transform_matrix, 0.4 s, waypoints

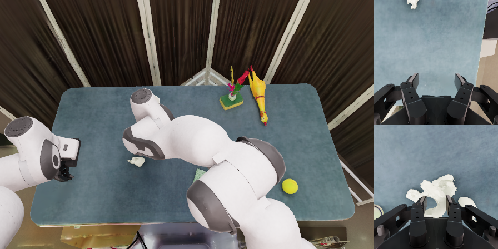R 514 125 101, 0 0 -100, -96 29 0, 35. L 354 412 194, 0 0 -100, -100 -2 0, 66. Camera 58 -17 1074, 47 -1 -88, -1 -100 0
right matrix: -0.294 -0.956 0.004 0.514 -0.956 0.294 0.003 0.125 -0.004 -0.003 -1.000 0.101; gripper: 0.035
left matrix: 0.015 -1.000 -0.004 0.354 -1.000 -0.015 -0.002 0.412 0.002 0.004 -1.000 0.194; gripper: 0.066

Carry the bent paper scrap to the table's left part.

right matrix: -0.336 -0.942 0.004 0.516 -0.942 0.336 -0.007 0.187 0.005 -0.006 -1.000 0.092; gripper: 0.000
left matrix: 0.015 -1.000 -0.005 0.354 -1.000 -0.015 -0.002 0.412 0.001 0.005 -1.000 0.194
